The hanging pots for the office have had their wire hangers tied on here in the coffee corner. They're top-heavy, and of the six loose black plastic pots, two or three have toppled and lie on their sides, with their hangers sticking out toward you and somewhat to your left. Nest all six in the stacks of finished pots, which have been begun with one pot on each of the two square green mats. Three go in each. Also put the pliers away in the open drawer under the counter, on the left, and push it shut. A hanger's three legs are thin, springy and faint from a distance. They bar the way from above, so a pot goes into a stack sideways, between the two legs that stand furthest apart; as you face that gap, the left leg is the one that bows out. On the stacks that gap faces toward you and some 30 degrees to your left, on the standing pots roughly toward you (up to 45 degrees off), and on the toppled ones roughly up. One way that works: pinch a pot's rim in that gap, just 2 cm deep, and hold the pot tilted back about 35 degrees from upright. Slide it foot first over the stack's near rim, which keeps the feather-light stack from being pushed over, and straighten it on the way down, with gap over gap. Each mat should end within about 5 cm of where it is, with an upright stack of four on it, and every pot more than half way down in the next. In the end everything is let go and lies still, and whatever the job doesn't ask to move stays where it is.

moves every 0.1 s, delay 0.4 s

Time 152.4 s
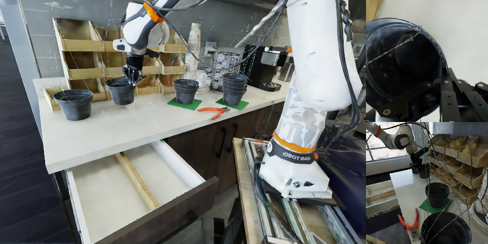C527 R452571457488597522585521451002e551460385

R539486487505508499498
R526490491502503499498
R519492494
R516493495
R515492495
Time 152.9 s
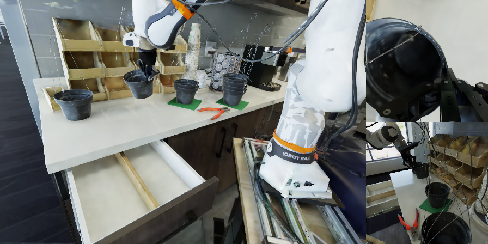C527 R470563452498593536572526436002e564451378

R513492495
R510493495
R506495497
R502498499
hold
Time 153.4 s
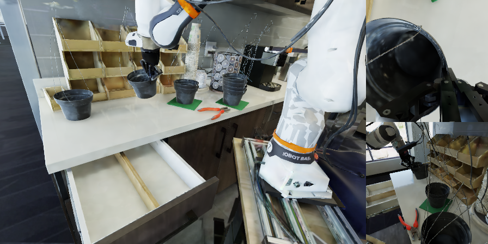C527 R473562451500593537572526436002e567450377

R498502502
R497502502
R497502502
R497502502
R497502502
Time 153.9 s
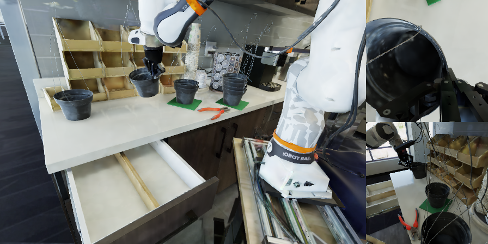C527 R475560450500593537572526436002e570449376

R497502502
R497502502
R497501502
R497501502
R497500502
R497499502
R498499501
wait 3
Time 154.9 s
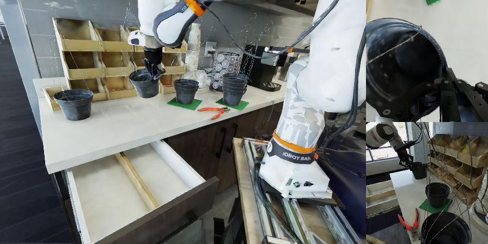C527 R475561450500593537572525436002e569449376

R511496500504507501498
R523492500508513501498
R537487500514521502498
R548482497517526503498
R553479495520529507498
R553477494521530509498
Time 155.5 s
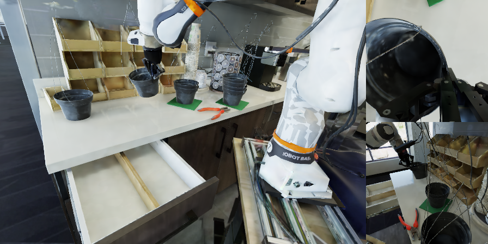C527 R475560452501591540569528434002e570449376

R550479494522530512498
R546482494522529514498
R540488498521526514498
R536493502519523514498
R531500509514516511498
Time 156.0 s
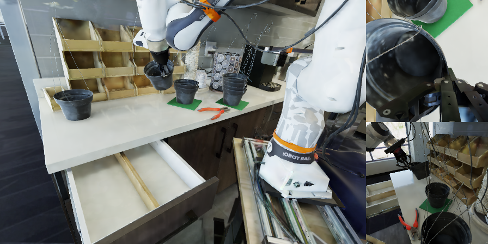C527 R489555455514579560540551424002e576447374

R527504516511512508498
R522503512506507504498
R517502508503504502498
R512502503
R509502500
